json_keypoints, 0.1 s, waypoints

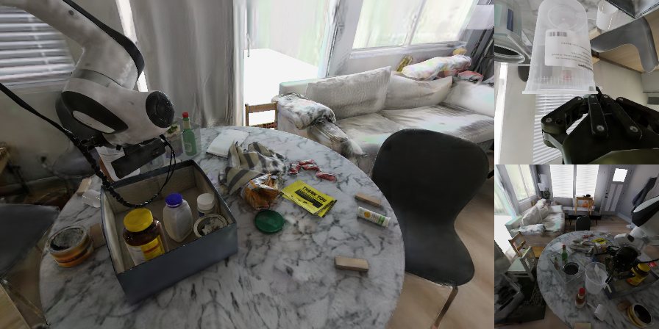R 466 175 214, -7 88 -47, -100 -7 2, 5. Camera 230 -506 551, 67 47 -57, 57 -82 0
{"arm": {"points": [474.8, 69.9, 270.7, 478.5, 176.3, 213.9, 453.2, 174.4, 214.5]}}

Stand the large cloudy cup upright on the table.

{"arm": {"points": [474.3, 64.4, 228.3, 474.6, 169.3, 169.1, 454.7, 167.5, 169.3]}}
